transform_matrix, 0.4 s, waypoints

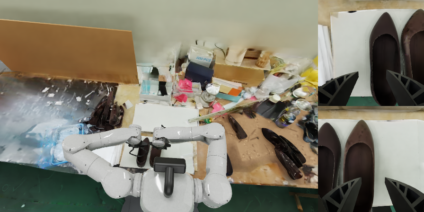R 287 48 175, 5 -3 -100, -4 -100 3, 39. L 286 209 183, 3 2 -100, -4 -100 -2, 55. Camera -88 36 1347, 53 3 -84, 8 -100 1
right matrix: 0.998 -0.045 0.053 0.287 -0.043 -0.998 -0.035 0.048 0.054 0.033 -0.998 0.175; gripper: 0.039
left matrix: 0.999 -0.038 0.033 0.286 -0.038 -0.999 0.018 0.209 0.032 -0.019 -0.999 0.183; gripper: 0.055

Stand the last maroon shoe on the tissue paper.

right matrix: 0.997 -0.048 0.053 0.289 -0.046 -0.998 -0.039 0.044 0.055 0.037 -0.998 0.173; gripper: 0.040
left matrix: 0.999 -0.041 0.036 0.286 -0.042 -0.999 0.021 0.209 0.035 -0.022 -0.999 0.185; gripper: 0.056
